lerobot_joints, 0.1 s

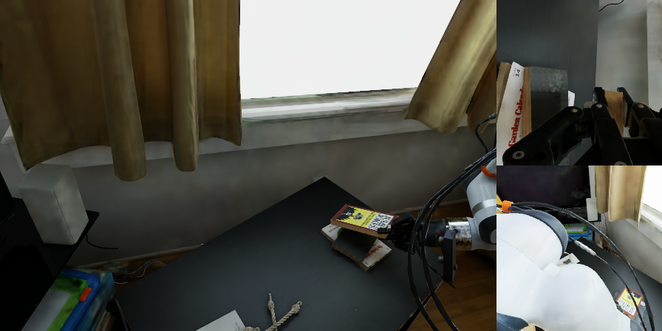R joints -45 77 -2 -90 77 105 -67, 485 -196 130, 55 76 -35, 34 18 92, 17. Camera 24 450 862, 73 -32 -60, -35 -93 6
{"j1.pos": -44.6, "j2.pos": 77.0, "j3.pos": -2.1, "j4.pos": -89.6, "j5.pos": 77.4, "j6.pos": 105.4, "j7.pos": -67.5, "grip.pos": 19}

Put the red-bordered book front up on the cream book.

{"j1.pos": -44.9, "j2.pos": 77.4, "j3.pos": -2.1, "j4.pos": -89.3, "j5.pos": 77.5, "j6.pos": 105.1, "j7.pos": -67.9, "grip.pos": 0}
